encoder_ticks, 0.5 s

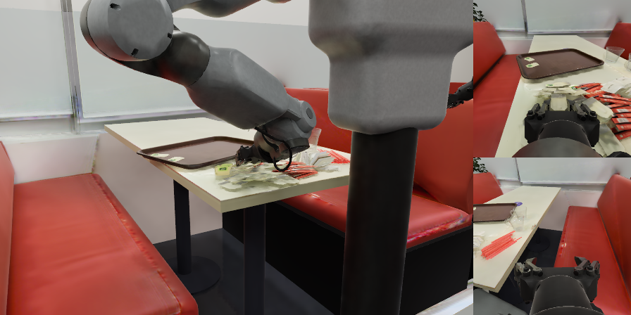R joints 84 -75 -86 116 4 -28 -78, 300 -453 137, 76 30 -57, 38 -93 2, 89. L joints 98 -28 15 -130 -31 -14 -59, 260 208 47, 89 -1 -46, 1 -100 4, 39. Camera -617 567 288, 91 -35 -23, -36 -93 -1
3004,1198,1072,3372,2091,1727,1155,89,3161,1724,2215,565,1695,1890,1378,39

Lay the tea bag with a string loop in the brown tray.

3004,1198,1072,3372,2091,1727,1155,89,3187,1763,2210,509,1702,1893,1344,32
